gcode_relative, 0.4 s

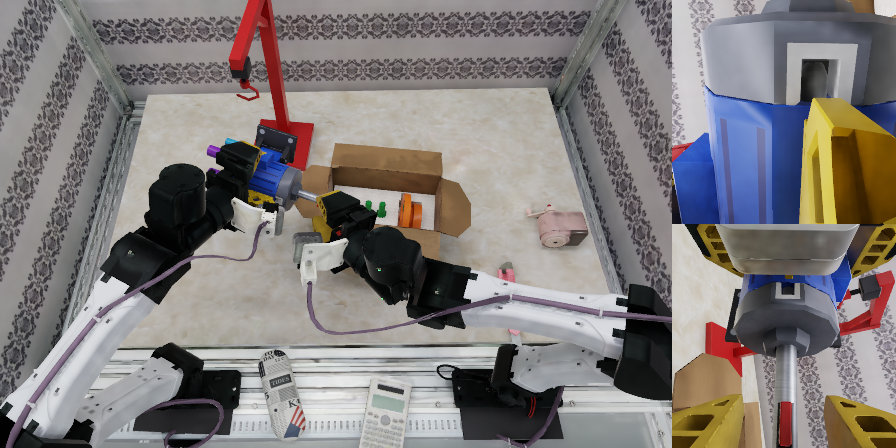R 223 38 305, 78 62 -14, 31 -18 93, 40. L 283 151 314, 82 -44 -37, -33 18 -93, 86. Camera -169 3 956, 49 2 -87, 0 -100 -2

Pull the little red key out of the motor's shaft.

T1 G91 G1 X0.1 Y0.8 Z-0.5 A-0.2 B0.0 C0.1 S39.7
T2 G91 G1 X-0.2 Y-0.3 Z0.0 A0.0 B0.0 C0.0 S45.7
